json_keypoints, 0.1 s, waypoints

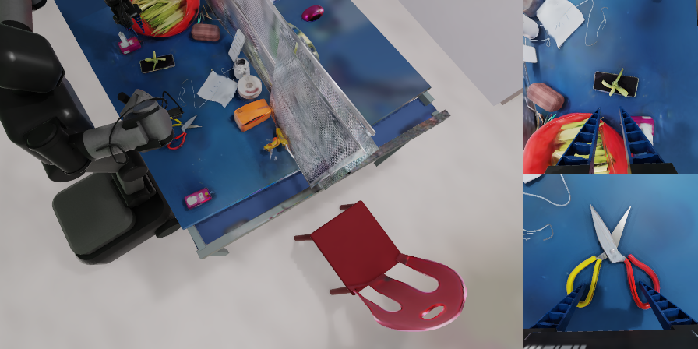R 288 -88 90, 20 -1 -98, -11 -99 -1, 100. L 403 335 255, 10 -33 -94, -98 11 -14, 31. Camera 333 -798 1320, 15 24 -96, 84 -54 0
{"right": {"points": [263.5, -86.4, 208.0, 294.8, -28.6, 91.0, 281.2, -147.7, 90.0]}, "left": {"points": [391.1, 374.3, 367.4, 377.7, 337.9, 251.0, 428.1, 332.1, 258.2]}}

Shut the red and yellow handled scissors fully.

{"right": {"points": [262.2, -86.6, 204.0, 293.0, -28.6, 86.9, 279.6, -148.0, 86.0]}, "left": {"points": [391.2, 374.3, 367.9, 377.4, 337.8, 251.5, 428.5, 331.9, 258.9]}}
